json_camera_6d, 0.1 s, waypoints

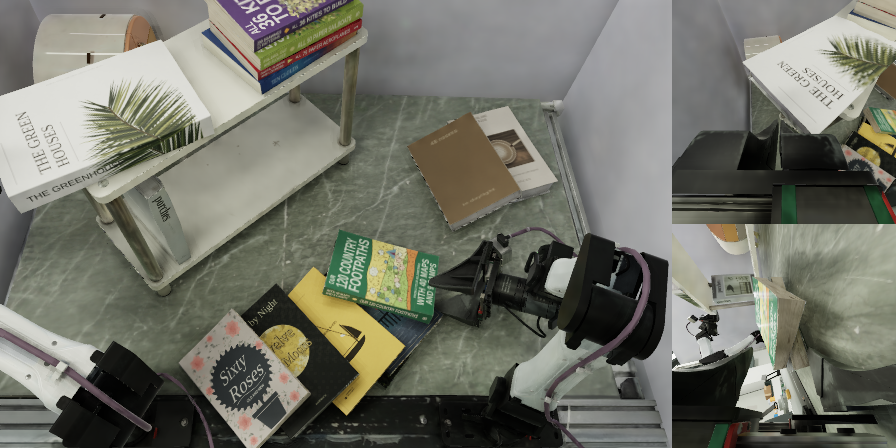R 187 124 979, -89 -19 40, 22 59 78, 86. L -442 -48 692, 14 -68 72, 99 15 -5, 0. Camera 957, 4 -51 -86
{"right": {"position": [0.187, 0.124, 0.979], "rotation": [0.388, -0.785, 0.484, 0.222, 0.589, 0.777], "gripper": 0.086}, "left": {"position": [-0.442, -0.048, 0.692], "rotation": [0.071, -0.715, -0.696, 0.988, 0.148, -0.052], "gripper": 0.000}}

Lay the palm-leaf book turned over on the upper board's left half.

{"right": {"position": [0.186, 0.124, 0.979], "rotation": [0.388, -0.779, 0.493, 0.220, 0.598, 0.771], "gripper": 0.086}, "left": {"position": [-0.418, -0.060, 0.702], "rotation": [0.070, -0.724, -0.686, 0.990, 0.133, -0.039], "gripper": 0.000}}
